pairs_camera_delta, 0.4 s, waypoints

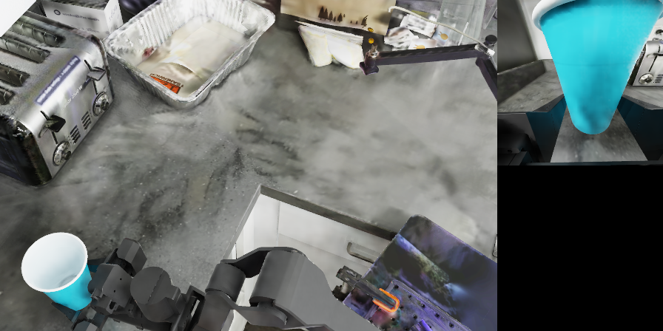R -282 191 975, -93 -20 31, 34 -77 54, 69. Camera 1022, 0 -57 -82

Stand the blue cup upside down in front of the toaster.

position x=+0 y=-6 z=+4 rotation rx=+4.9 ry=+1.6 rz=-1.2 grip=-1
